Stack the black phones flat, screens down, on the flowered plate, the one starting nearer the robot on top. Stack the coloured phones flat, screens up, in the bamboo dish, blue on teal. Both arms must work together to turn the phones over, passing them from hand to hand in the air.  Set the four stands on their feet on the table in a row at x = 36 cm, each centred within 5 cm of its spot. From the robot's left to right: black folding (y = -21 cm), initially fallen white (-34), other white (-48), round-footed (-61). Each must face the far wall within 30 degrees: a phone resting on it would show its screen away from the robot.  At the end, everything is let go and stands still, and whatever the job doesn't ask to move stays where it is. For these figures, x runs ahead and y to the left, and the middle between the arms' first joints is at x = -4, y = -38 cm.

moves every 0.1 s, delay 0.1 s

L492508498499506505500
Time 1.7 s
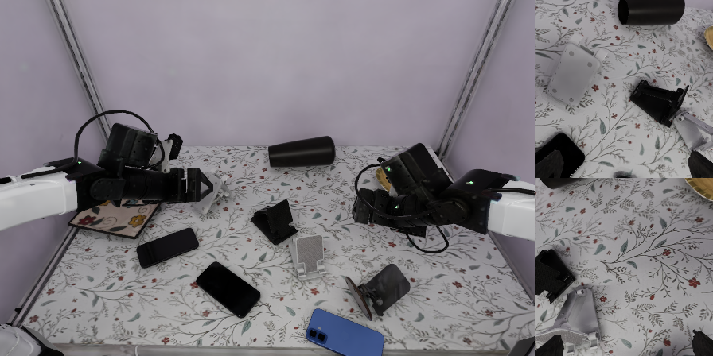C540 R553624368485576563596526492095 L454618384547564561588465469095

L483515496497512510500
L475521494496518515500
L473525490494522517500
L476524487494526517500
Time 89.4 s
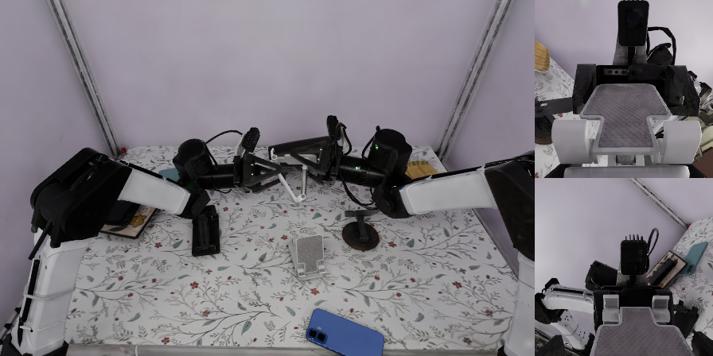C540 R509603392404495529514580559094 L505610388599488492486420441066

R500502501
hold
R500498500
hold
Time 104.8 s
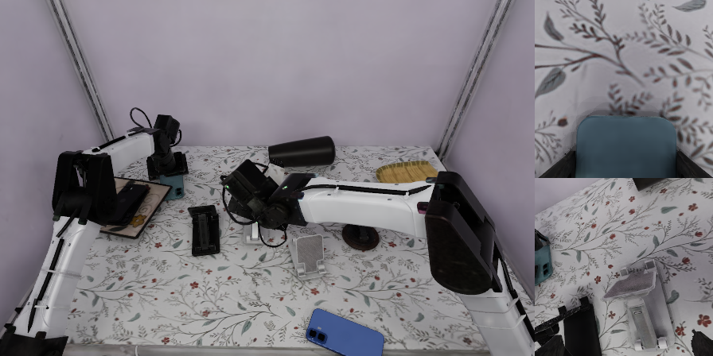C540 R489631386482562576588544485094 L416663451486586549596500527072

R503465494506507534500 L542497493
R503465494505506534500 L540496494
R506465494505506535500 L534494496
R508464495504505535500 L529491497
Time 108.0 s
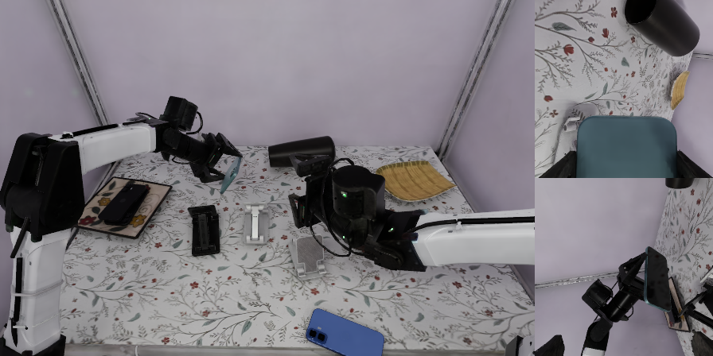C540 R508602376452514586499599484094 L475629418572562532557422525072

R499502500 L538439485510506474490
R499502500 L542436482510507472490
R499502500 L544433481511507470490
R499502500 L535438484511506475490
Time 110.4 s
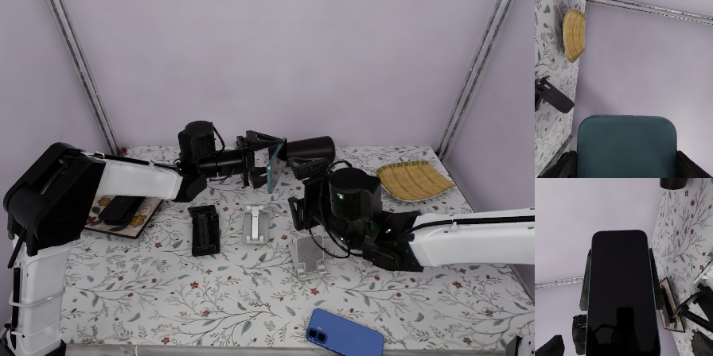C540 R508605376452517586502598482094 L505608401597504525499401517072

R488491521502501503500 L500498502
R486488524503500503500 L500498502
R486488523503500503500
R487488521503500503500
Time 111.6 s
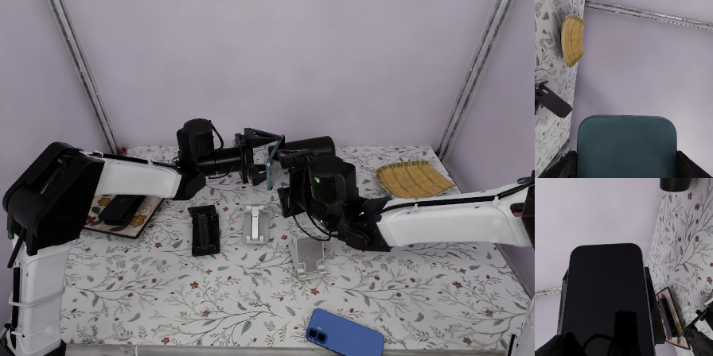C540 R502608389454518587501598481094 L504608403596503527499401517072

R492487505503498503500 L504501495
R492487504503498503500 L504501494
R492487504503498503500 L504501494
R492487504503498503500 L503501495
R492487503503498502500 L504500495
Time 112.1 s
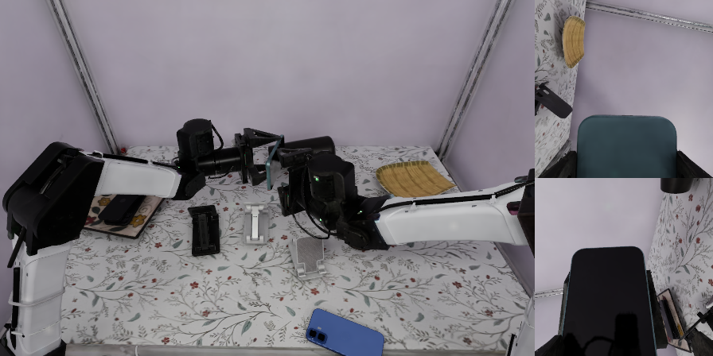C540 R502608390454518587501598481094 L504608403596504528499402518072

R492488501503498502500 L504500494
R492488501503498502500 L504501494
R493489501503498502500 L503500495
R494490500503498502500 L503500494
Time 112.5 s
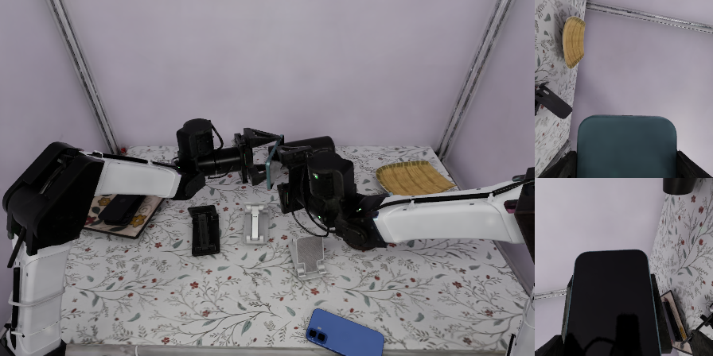C540 R502607390455517587500598481094 L504608403596504528498402518072

R494490499503498502500 L504501494
R495490499503498502500 L504501494
R499488491503498502500 L504500494
R503486484503498502500 L504500494
R506486479502498502500 L504501494
R506485479502498502500 L504501494
R505485481502498502500 L503501496
R503486485503498502500
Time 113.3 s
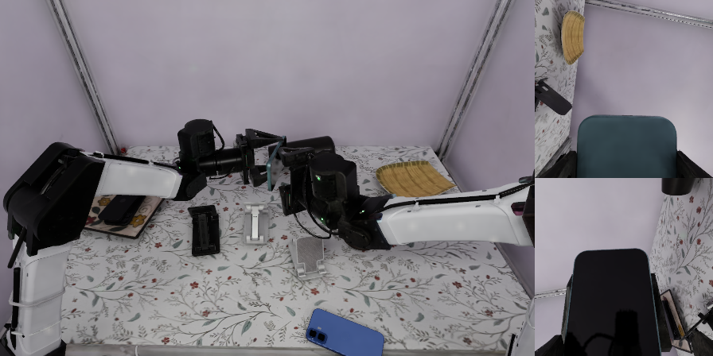C540 R503606388454517587501598481094 L506607400597503524499401517072

R504489489 L495501505
R507494495 L488501515499495501490
R508497497 L487501517499494501490
R506499500 L488501515499494500490
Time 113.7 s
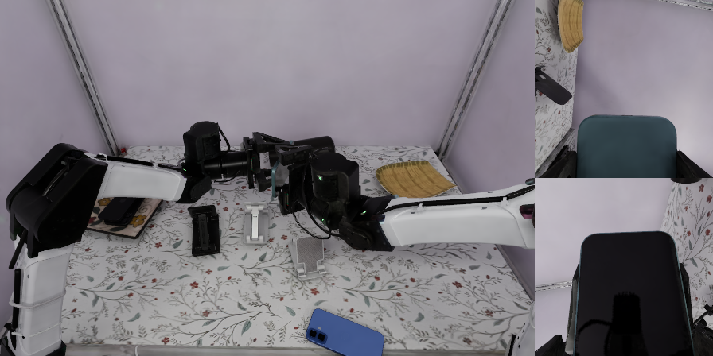C540 R501603386451514586499599483094 L508608398598504521501401517072

R505501502 L492499511500496500490
R503502505 L497498505
R502503507 L501498501
R501503507 L502498500
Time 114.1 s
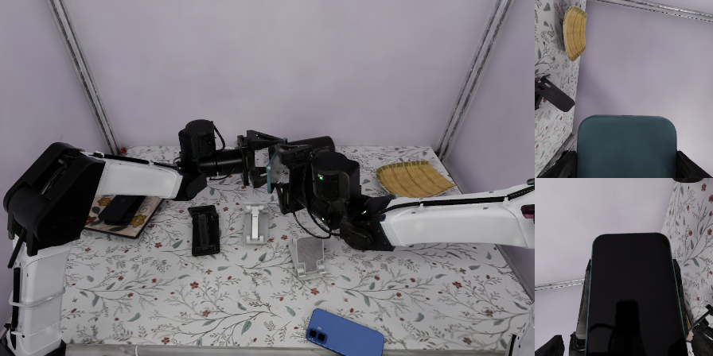C540 R501603386451514586499599484094 L505608401597504524500401517072

R499504509 L502498500
R498504511 L501498500
R498504513
R500503512
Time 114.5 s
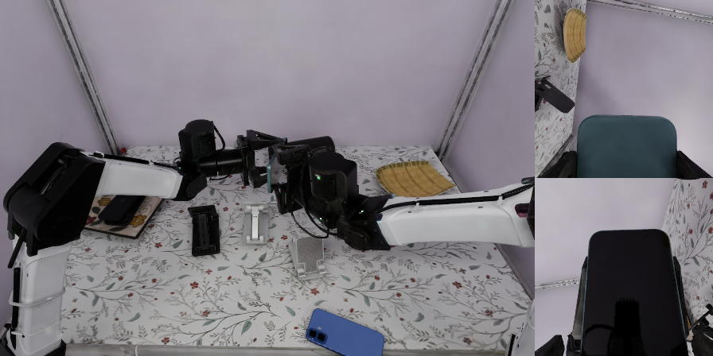C540 R499604387450514586500599484094 L505608401597504524500401517072

R502502510
R503502507
R503501506
R504502506
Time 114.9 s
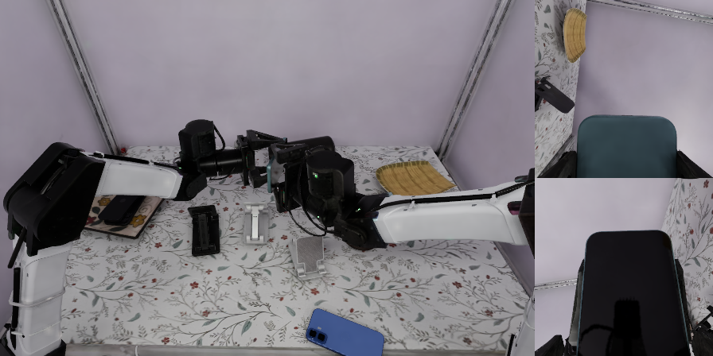C540 R499604388450514586500599484094 L505608401597504524500401517072

R503502506
R503502504
R502501502
hold
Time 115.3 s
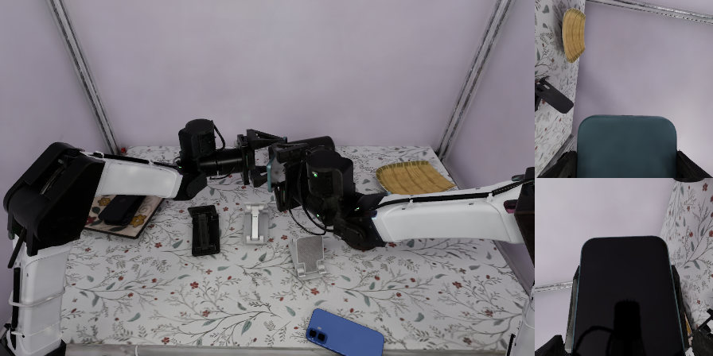C540 R500605390451514586500599483094 L505608401597504524500401517072

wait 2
R503499501500499500500
R505498501501497499500
R505499501
R503499499
R500500496500498499500
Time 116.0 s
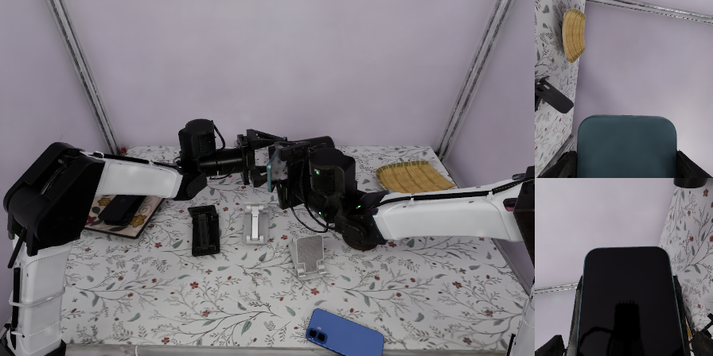C540 R501604392452514586500599484094 L505608401597504524500401517072

R498500494
R498500494500498500460
R499500494500498500460
R500500495500499500460
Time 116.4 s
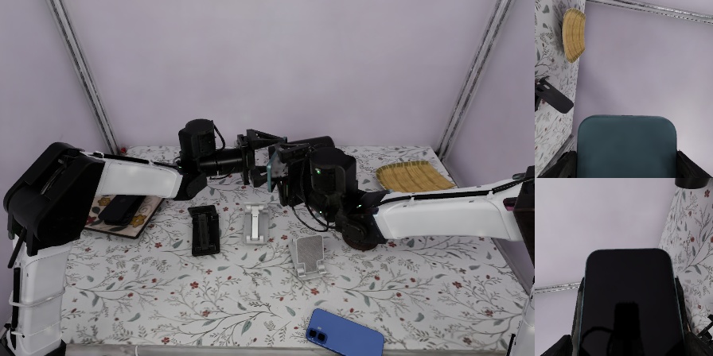C540 R501605391451514586501599484071 L506608401597504524500401516072

R500499496500499500460
R501499496500499500460
R501500496500499500460
R500499497 L500501500499499500524
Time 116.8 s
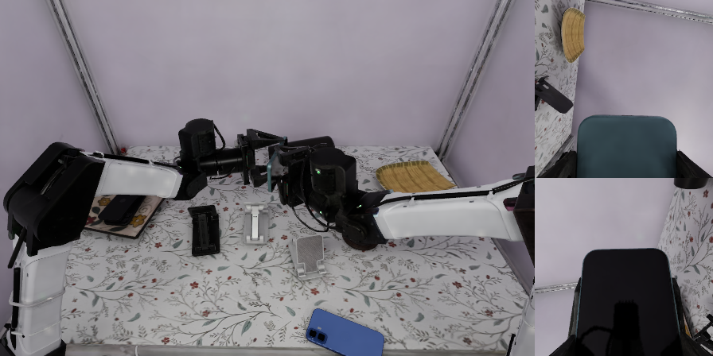C540 R502605391451514586501599484072 L506608401597504524500401516072

R499499498 L500501500499499500524
R498499498 L499501500499499500523
R499497500
R500494501
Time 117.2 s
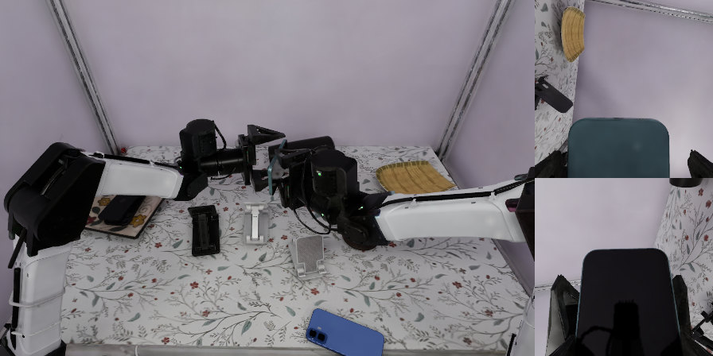C540 R501606390450516585502599483072 L506608401597504524500401516094

R500494501
R500494501
R510495504500502500490 L490501497
R519496507499502499490 L481501495
R533499512496504494490 L475502489503504502500
R544504516493506489490 L473501485507507504500
R547509519491507487490 L478497481510511504500
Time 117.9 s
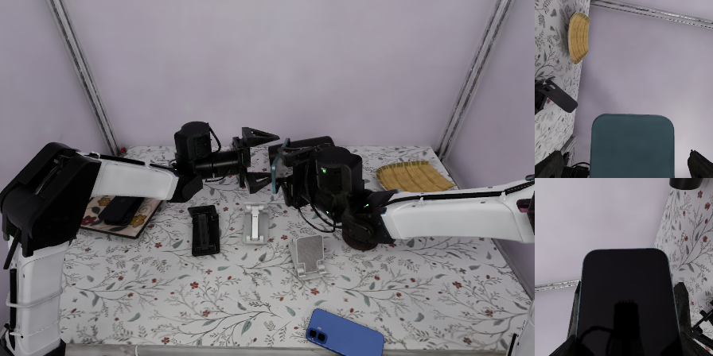C540 R505604391451517585503598482072 L502609401597505526501402518094

R547516519489507484490 L486500473513514506500
R544521519487506483490 L493508467514516508500
R541521518487506483490 L496514465513516509500
R542515520488506484490 L499517464513516510500
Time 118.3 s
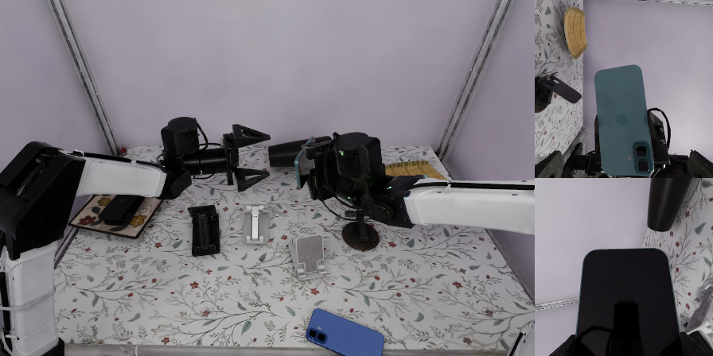C540 R519608396461532586515595472072 L497607397598505518504400505094

R542507521489507484490 L501518464513517510500
R541504520491506485490 L502517464512516510500
R542504521490507485490 L503517464512517510500
R543510521489507484490 L505517462512517510500
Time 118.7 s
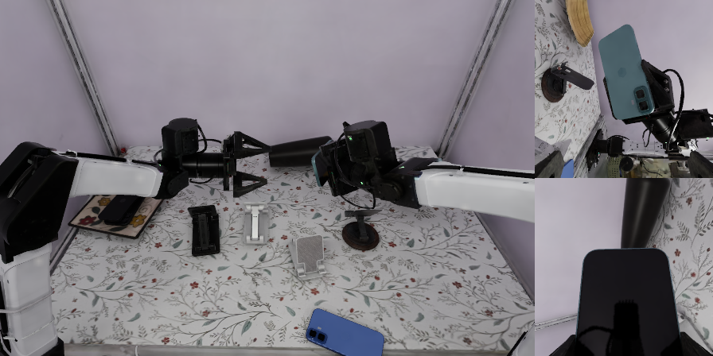C540 R533612402473547584527587460072 L497610391599512508513401490094

R542513520489506484490 L507516461512518509500
R543518522488507483490 L508514462513518509500
R544527522486507482490 L508511463514518508500
R542530521485507482490 L508506465514518507500
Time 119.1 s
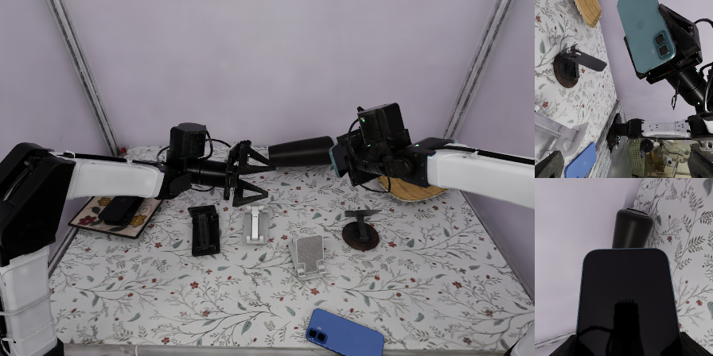C540 R545612407485556582535580452072 L499616383598521497520404478094

R545530521485508482490 L509503465514518507500
R547528521486508481490 L509503464514518507500
R547525521487508481490 L508504465514518506500
R550526521487509480490 L507506464513518507500
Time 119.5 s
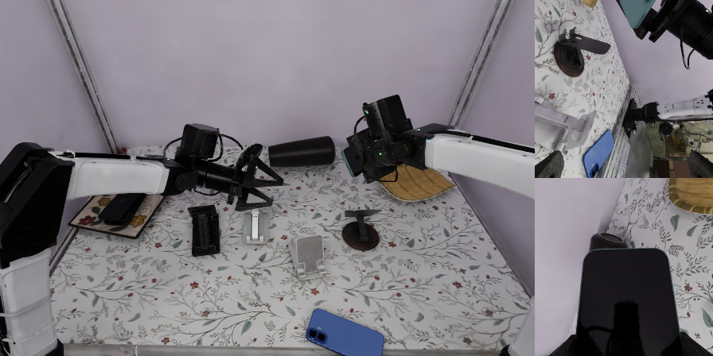C540 R556618413496566575542569441072 L502617376595529488523410463094

R552527520486510480490 L507507464513518507500
R550526519486510480490 L507507467512517507500
R552527518486510480490 L508510467512517507500
R553528517486510479490 L507513468512516508500
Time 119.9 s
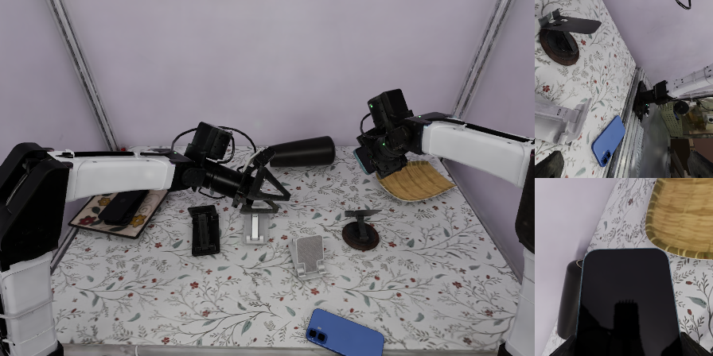C540 R567623419510573568547557432072 L505617369591536479521417448094

R553527515486510479490 L507516470511515509500
R554529515485511478490 L507520471511515510500
R555529515485511478490 L507523472511515511500
R554528513485511479490 L507526473510515511500
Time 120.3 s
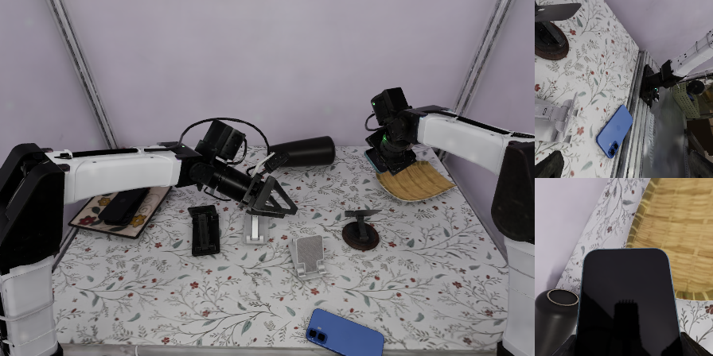C540 R578628425525576560550543425072 L509617362586544475518427434094

R555531511485511478490 L507529472509515512500
R556532509484511477490 L506530472509515512500
R554531508484511478490 L505528473509514511500
R552535506484511477490 L505527473510515511500
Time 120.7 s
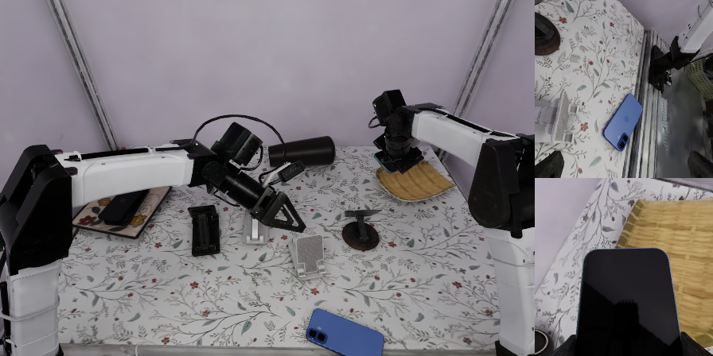C540 R588634431537577552550531419072 L512621357580552471515436425094

R551538504483511477490 L506527473510515512500
R549538500483511477490 L506526474509515511500
R539541496485509480490 L507528471511516513500
R532543490487508483490 L507531468512517514500
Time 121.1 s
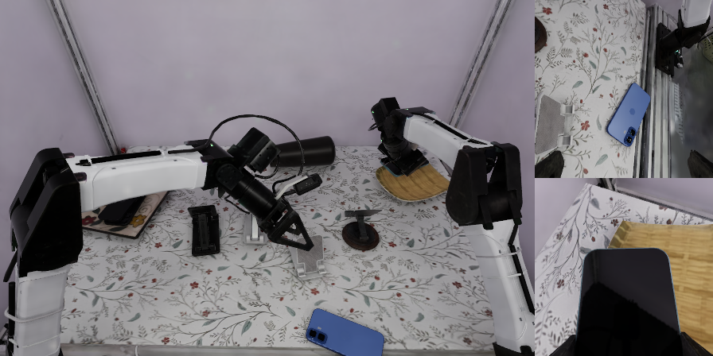C540 R597643436550575542547517414072 L515624351573561469509447416094

R525534486489506487490 L509532467515519515500
R521526488492506489490 L509533465516520515500
R520524489493505490490 L507535466516520516500
R520526489493505490490 L505536468516520517500
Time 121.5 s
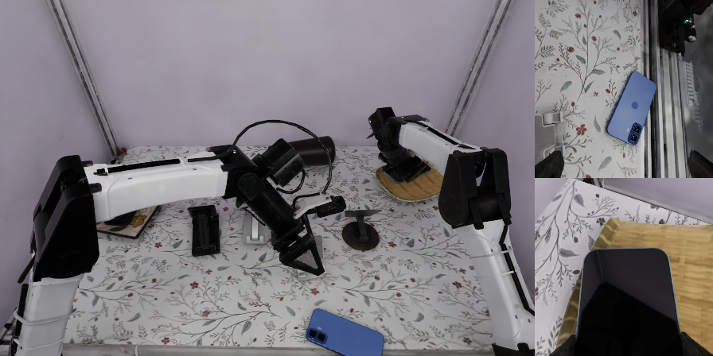C540 R600649436555574538546511412072 L522629341561574470497465406094

R519528489493505490490 L504536470516519517500
R519528489492505490490 L504537471517519517500
R518526489493505490490 L502539472517519518500
R518525489493505491490 L502539473517520518500
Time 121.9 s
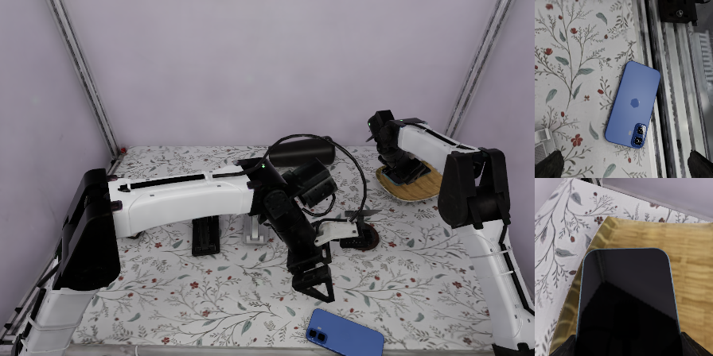C540 R600652436556574537546509412072 L527635333548584476484482403094

R518523489493505491490 L501541476517520518500
R518521489493505491490 L498542479516519518500
R518521489493505491490 L492536484512515516500
R518520489493505491490 L489534490509511514500
